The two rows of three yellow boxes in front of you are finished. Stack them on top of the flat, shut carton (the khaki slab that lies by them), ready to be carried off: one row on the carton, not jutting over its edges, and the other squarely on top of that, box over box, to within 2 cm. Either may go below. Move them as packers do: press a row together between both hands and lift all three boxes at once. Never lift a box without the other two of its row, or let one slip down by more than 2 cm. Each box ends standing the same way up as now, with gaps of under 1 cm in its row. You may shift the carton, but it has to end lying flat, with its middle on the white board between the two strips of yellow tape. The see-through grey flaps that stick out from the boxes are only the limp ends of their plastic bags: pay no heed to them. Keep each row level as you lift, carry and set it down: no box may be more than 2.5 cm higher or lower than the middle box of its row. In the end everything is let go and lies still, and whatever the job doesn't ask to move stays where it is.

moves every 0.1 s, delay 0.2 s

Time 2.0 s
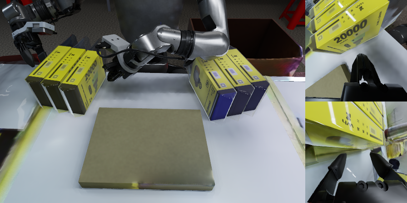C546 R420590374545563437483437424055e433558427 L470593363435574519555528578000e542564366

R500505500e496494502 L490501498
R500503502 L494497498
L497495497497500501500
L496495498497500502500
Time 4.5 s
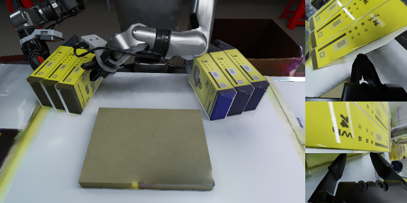C546 R425593370543565438483438423055e435559429 L459593364437576519556528578000e529563365

R524494494493490498500 L475477515497506514500
R524494494493490498500 L475477515497506514500
R524494494492489498500 L475477515497506514500
R524494494492489498500 L475477515498506514500
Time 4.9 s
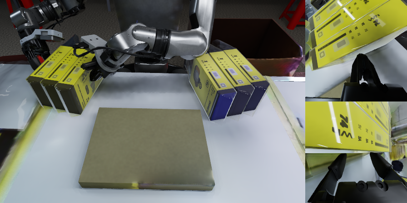C546 R425593370543566438483439423055e435559429 L459593364437576518556528578000e529563365

R524494494492489498500 L475477515498506514500
R524494494492489498500 L475477515498506514500
R524494494492489498500 L475477515497506514500
R524494494492489498500 L475477515497506514500
R524494494492489498500 L475477515497506514500
R524483491490489498500 L474466515497506515500
R523472489488489498500 L474455514496506516500
R526463487487488497500 L477447512495506516500
R526458485487488498500 L479441511494508517500
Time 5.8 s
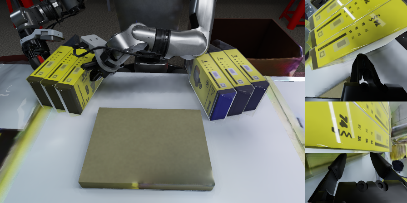C546 R426592370543566439483439422055e435558430 L459593364438576518556527579000e529563365

R535456480489486497500 L487442506494507515500
R542454476489485496500 L495443500494505514500
R549458472489483495500 L501449494493504513500
R553462472489483494500 L504454491493503513500
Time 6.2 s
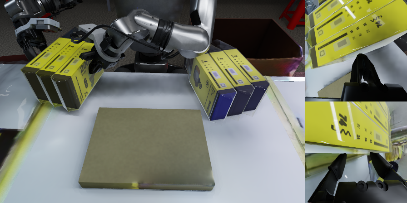C546 R427584368545564438483438423055e434554432 L460584361438577515554528579000e529560362

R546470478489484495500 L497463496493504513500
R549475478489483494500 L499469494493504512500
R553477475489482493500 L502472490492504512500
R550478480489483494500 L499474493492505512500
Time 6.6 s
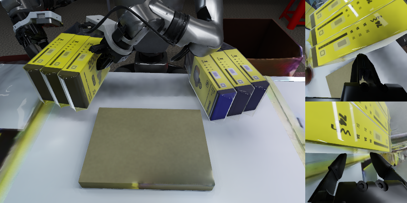C546 R436576360550563441486438423055e430551429 L469576355437577510549529582000e536556359

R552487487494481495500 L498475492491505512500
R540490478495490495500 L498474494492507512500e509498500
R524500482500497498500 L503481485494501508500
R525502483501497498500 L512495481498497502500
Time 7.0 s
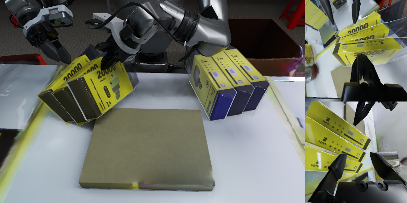C546 R452569352565552445496430428055e427553423 L472572351432573506548537579000e540555359

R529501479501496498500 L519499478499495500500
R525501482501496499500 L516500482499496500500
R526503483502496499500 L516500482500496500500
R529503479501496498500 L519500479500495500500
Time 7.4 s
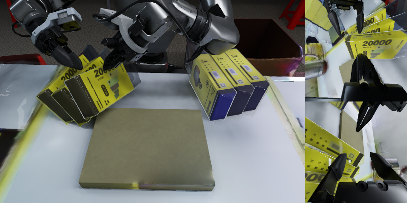C546 R462568344570549449497430429055e425554414 L476569344430571501545543578000e545554359

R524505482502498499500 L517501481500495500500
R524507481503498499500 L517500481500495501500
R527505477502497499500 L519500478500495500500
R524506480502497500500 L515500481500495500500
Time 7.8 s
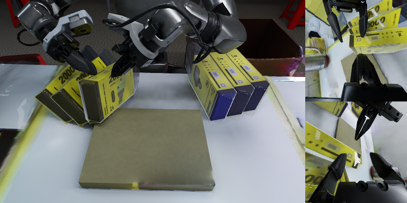C546 R473567338575546453498430429055e425555403 L482569338430571496541545580000e548553359

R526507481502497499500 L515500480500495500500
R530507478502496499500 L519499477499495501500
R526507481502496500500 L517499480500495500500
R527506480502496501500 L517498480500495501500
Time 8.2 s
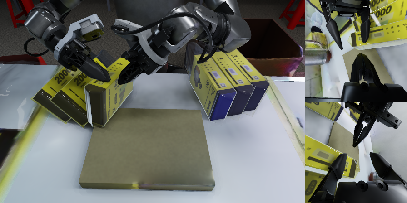C546 R483566330580542457499430429054e428558392 L487569331430571492537545581000e551552360

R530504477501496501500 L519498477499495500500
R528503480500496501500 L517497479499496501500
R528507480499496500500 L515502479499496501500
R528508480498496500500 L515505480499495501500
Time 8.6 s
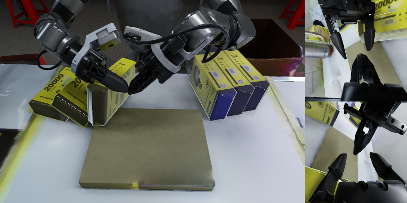C546 R494567323583541463501431427054e435561381 L492569324431571487533546582000e553551360

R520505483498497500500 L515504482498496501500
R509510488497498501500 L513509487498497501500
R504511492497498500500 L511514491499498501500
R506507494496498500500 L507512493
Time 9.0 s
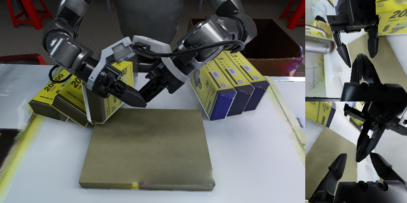C546 R501570318585540466503433426054e441562375 L496570319431571485530547583000e553551360

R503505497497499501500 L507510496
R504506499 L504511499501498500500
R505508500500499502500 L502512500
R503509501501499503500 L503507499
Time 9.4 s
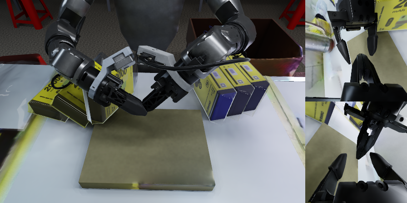C546 R502574316586539466502431428054e443563374 L498575317430570484529548583000e554552361

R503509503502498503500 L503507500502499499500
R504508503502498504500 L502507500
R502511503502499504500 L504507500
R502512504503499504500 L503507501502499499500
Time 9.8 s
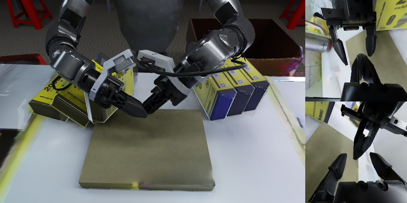C546 R502575316586539466502431428054e443563374 L498577317431570484529548583000e554553362

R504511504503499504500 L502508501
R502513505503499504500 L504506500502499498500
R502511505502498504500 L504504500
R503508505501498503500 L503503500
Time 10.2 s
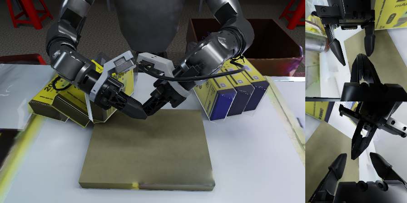C546 R501576316585540466502432427054e443563374 L498579318431571485529546584000e554554362

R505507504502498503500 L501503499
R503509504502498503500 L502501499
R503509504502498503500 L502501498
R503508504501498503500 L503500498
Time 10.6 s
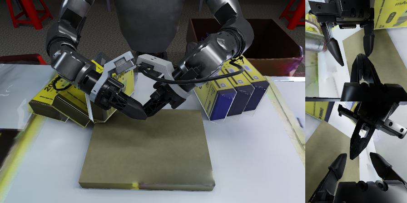C546 R501576316585540466502432426054e443563374 L498580318432572486530545584000e554554362

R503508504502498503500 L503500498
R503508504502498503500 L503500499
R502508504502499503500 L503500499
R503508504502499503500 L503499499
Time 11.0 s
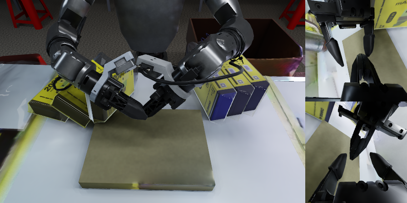C546 R502576316585540466503432426054e443563374 L498580318432572486530544585000e553554362

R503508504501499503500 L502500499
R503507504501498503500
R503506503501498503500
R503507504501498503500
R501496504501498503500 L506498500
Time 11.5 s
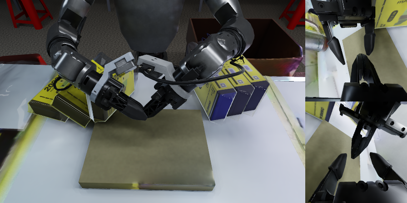C546 R501577316585541466503433426054e443563374 L498580318433572485529545585000e554554362

R499486504501498503500 L512496501
R495469506 L520493503501500502500
R492450504 L523490505501500503500
R477447507499502497500 L526489511502500505500
R464453511500505496500 L527488517502501507500
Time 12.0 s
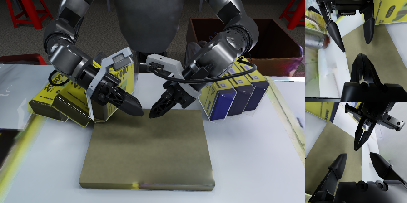C546 R499574318583546468507436423054e440562375 L504579318433573484529544585000e557553364

R451468514504514494500 L521489527503501508500
R446479515506520492500 L513490532502501509500
R444485515507524491500 L505492537502501509500
R443483512506526490500 L503493536501500509500
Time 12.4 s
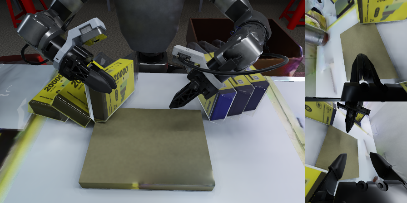C546 R483564323580546461494442419054e432558382 L514577325429569487526543587000e566553371

R441484511506527491500 L500493524501500508500
R439485511506527491500 L498493512502500508500
R437486510506527492500 L498495503502500508500
R436488511507527493500 L500498502503500508500
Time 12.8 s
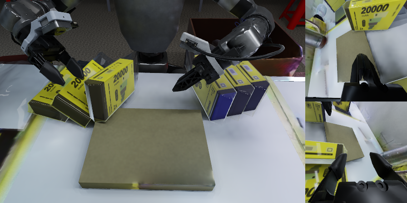C546 R465564329571546446466455418054e426557398 L516576336424564489523542588000e572554380

R436490512508527493500 L500500500504499508500
R434493513509528492500 L500500500504499507500
R435498515509528492500 L500500501503500506500
R437504516509527492500 L501500502503500505500
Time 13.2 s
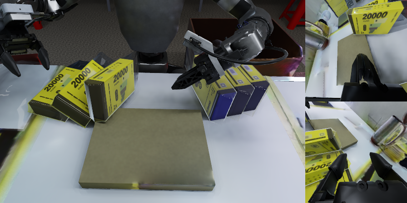C546 R439563335552549429434471431054e425555409 L515575336418557490519542589000e572555381

R446510516507521494500e503503508 L501500501502500503500
R454515516504516496500e504505506
R463517514502509500500
R470516512500504501500
